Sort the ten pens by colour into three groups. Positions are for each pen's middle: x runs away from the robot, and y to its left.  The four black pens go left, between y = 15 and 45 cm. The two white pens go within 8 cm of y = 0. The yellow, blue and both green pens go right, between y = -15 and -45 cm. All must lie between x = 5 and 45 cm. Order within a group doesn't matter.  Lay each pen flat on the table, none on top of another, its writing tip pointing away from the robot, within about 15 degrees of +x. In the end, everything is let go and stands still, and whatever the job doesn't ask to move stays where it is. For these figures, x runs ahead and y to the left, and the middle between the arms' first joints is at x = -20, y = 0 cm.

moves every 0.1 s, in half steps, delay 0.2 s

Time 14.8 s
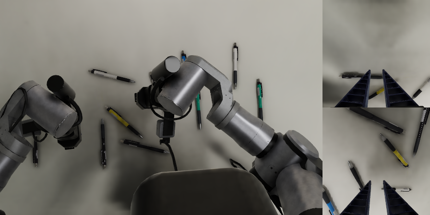C578 R490774312472596501405472489028e561708265 L444775293500600499489501599026e406701239

R555500548503500486500 L563500515500540500500
R555502548503500486500 L561502513500540500500
R553504546503500486500 L555502514500538500500
R547504540503500488500 L549504512500532500500
R532502530501500492500 L537502509500522500500
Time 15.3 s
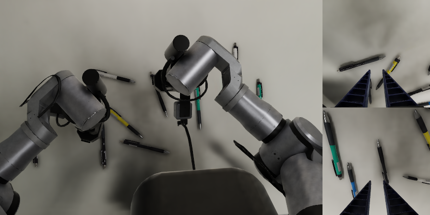C578 R504775324484599504402485488028e563703271 L459775296500600499526501596026e413700249

R526502524501500492500 L529504508500522500500e514486525
R522504522503500492500 L525504508502524500500e510484525
R519504517502500494500 L521504508502522500500
R517504513500500494500 L518504505500516500500
R515504513e501486512 L518504503500514500500
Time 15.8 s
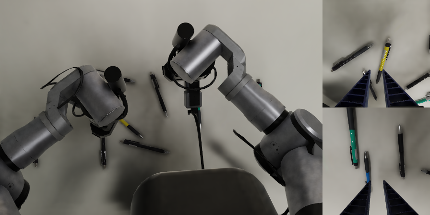C578 R512776331492599506401493488028e562699274 L468776298500600500547500588026e418699256

R509504511502498494500e501486512 L514504503500514500500
R511506509502500494500 L512506503500514498500
R506506506500500496500 L512504503500514498500
R508506507500500496500 L512504501500512500500
R506504506500498496500 L514504503500512500500
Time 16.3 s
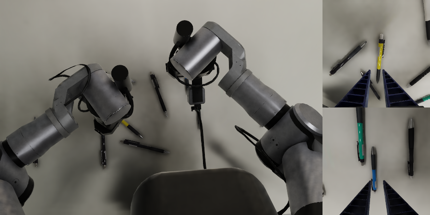C578 R516777334496600507401497488028e562697276 L471777299500600499559501581026e420699258

R504504502 L510504503500508500500
L506502502
L506500500e498492506
L504500500e498492506
hold
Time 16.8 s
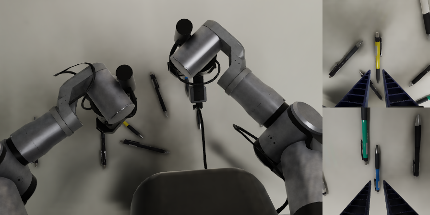C578 R517778335499600507401499488028e561696277 L472778299499600499564501577026e422698259

hold
hold
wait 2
R498516500 L502518500
R498534500 L504536500500502498500
R500536498 L500538498
